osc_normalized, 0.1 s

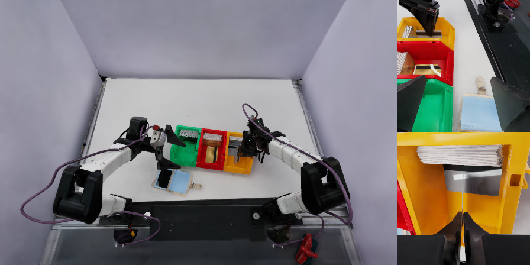R 264 -175 61, 39 25 -89, -17 -93 -33, 1. L 199 83 176, -17 -98 -10, -99 17 2, 90. Camera -169 17 957, 52 -1 -86, 0 -100 1

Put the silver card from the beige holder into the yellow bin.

[-0.001, 0.002, -0.007, 0.000, 0.000, 0.000, 1.00, 0.000, 0.000, 0.000, 0.000, 0.000, 0.000, -0.96]
